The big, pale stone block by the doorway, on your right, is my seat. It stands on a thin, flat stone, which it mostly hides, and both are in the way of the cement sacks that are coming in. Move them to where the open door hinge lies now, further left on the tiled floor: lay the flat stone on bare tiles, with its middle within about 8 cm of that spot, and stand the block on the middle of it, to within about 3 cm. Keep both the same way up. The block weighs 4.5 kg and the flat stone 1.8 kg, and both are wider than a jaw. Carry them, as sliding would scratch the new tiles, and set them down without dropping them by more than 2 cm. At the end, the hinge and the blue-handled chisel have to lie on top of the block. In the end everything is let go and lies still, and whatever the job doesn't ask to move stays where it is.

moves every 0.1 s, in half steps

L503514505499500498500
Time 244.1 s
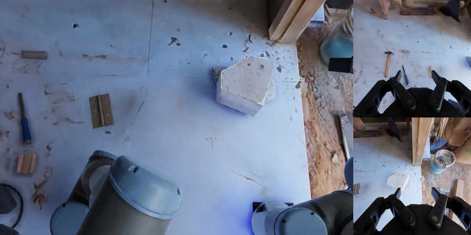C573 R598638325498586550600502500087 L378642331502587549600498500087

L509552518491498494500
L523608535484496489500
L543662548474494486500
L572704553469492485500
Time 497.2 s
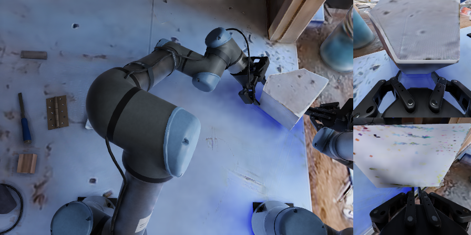C573 R618738330442562553567500574012 L581738344563570466456496410085

R486496504 L494488502
R487496506501498502500 L494488502
R488496503 L493488500
R486496504 L493488500
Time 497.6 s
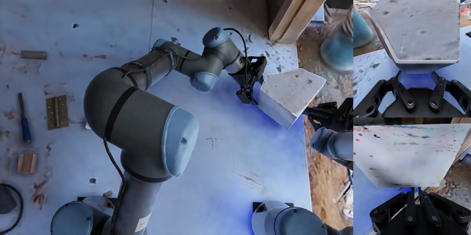C573 R616738331441562552567500575012 L579738344563570466456496410085

R486496504 L493488500501498497490
R487496506 L494488502
R487496506 L494488502
R487496506503498501500 L495486503
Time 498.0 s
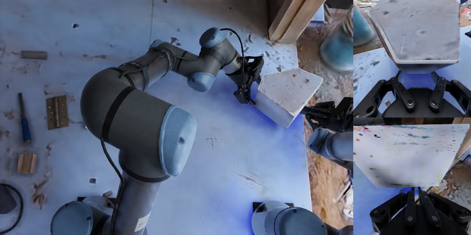C573 R614738331441562552567500575011 L577738344563570467457496410085

R486496504 L494488502
R486496504 L494488502
R486496504 L494488502
R486496504 L494488502
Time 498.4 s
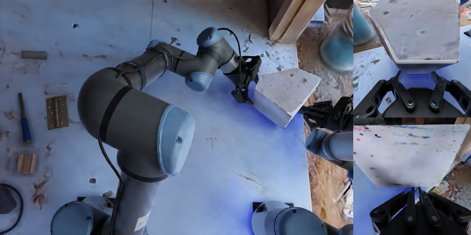C573 R612738332441561552566500575011 L575738345563570467457496410085

R486498504500498500500 L493488500
R486496504 L493488500
R486496504 L494488502
R488494503 L496488500
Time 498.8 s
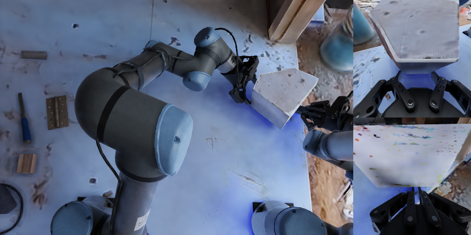C573 R610738332441562551566500575012 L573738345563570467457496410085

R487492506 L494488502501498497490
R486494504 L493490500
R486494504 L494490502
R486496504 L494488502
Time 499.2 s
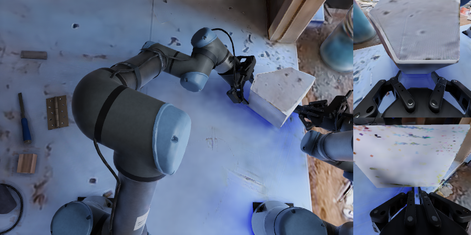C573 R609738332441562552566500575011 L571738345564570467458496409085

R486496504501498502500 L494488502
R486498504 L494488502
R486496504 L496488500
R486496504 L494488502
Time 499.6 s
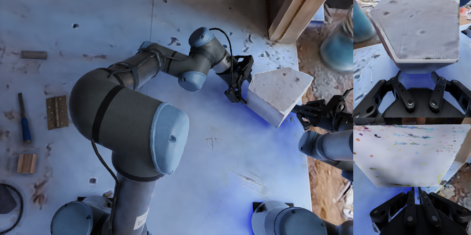C573 R607738333440562551565500576012 L569738345564570467458496409085

R486496504 L493488500
R486496504 L493490500
R486496504501498502500 L493490500
R486496504 L493490500502498499490
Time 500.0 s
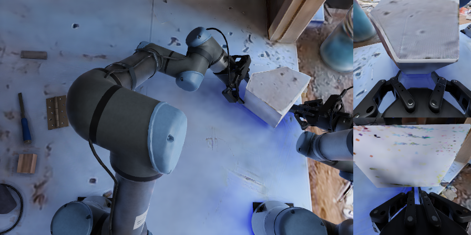C573 R605738333440562551565500576012 L567737345564570467458496409085

R486496504 L494490499
R486496504 L493490500
R486496504 L494490502
R485496503503498501500 L494490502
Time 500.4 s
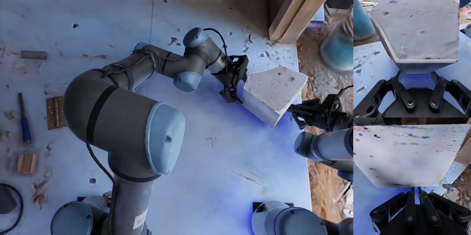C573 R603738333440562551565500576011 L565737345564570468459496409085

R489496502 L498490501
R489496502 L498490501
R491496504 L498490501
R488496503 L498490501
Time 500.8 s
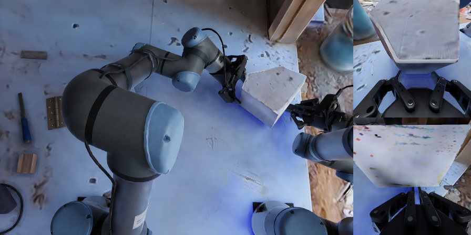C573 R602738333440562551565500576011 L564738345564570468459496409085

R489496502 L498490501
R489496502 L497490499
R489494502 L498488501
R491494504 L500488500
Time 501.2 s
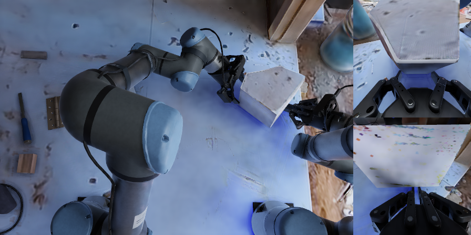C573 R600738333440562551564500576011 L563738346564570468459496409085

R492496503 L500490500
R491494504 L500490500
R491496504501498502500 L500490500
R491494504 L500490500
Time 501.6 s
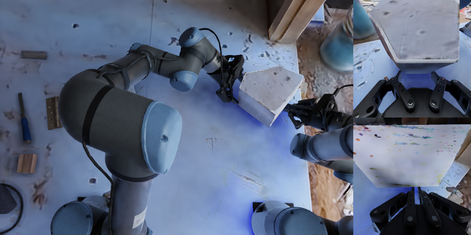C573 R599738334440562551564500576011 L562737346564570468459496409085

R492496503 L502490499
R492494503 L502490499
R492494503 L500490500
R491494504 L500490500
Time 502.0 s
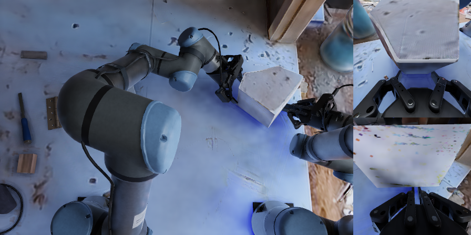C573 R599738334440562550564500577011 L561737346564570468459496409085

R491494504 L500490500501498497490
R492496503 L500490500
R495496503 L502490499
R497496502 L506488501
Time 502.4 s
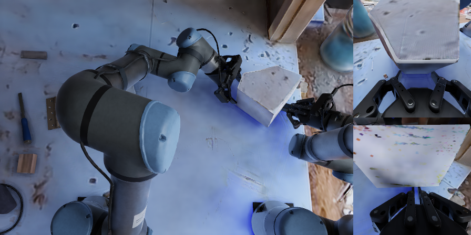C573 R598738334440562550564500577011 L560738346564570469460495408085

R497496502 L506488501
R497496502 L506490501
R497496502 L506490501
R497496502 L506490501
R497496502 L506490501
R497496502 L506490501
R495496503 L506488501
R495496503 L503488501
R492496503503498501500 L500488500503500498490
R491494504 L500488500
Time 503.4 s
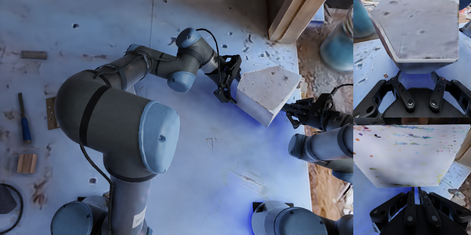C573 R598738334439562550564500577012 L560737346565570469460496408085

R489494502504498502500 L498488501
R488494503 L497488502503500501490
R485496503 L493488500
R483496504502498503500 L493490500
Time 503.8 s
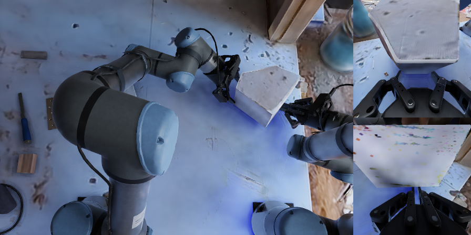C573 R596738334439561551564500577011 L558737346564571470461496408085

R485496503 L493490500
R485496503 L493490500
R485494503 L493488500
R485496503504498502500 L493488500503500501490
